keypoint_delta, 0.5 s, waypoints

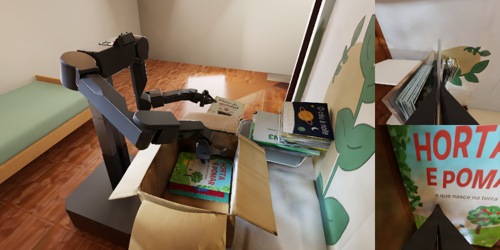R 79 727 746, 3 99 12, -25 12 -96, 0. L 179 650 1221, 93 13 -35, 12 -99 -5, 3. Camera 768, 0 56 83, 100 0 0

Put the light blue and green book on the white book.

R493509483499500501499500501 L472509420501503501502494500
